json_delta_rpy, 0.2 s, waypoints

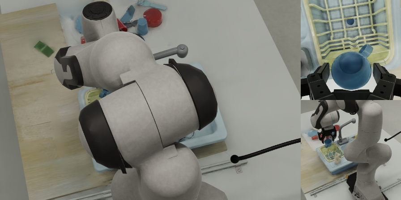R 429 50 151, -1 0 -100, 17 99 0, 65. Camera -243 109 1294, 45 -12 -88, -26 -96 0

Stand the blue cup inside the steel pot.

{"arm": {"position": {"x": 1.1, "y": -0.9, "z": 2.2}, "rotation": {"roll": -0.2, "pitch": 0.1, "yaw": 0.2}, "grip": 0.18}}
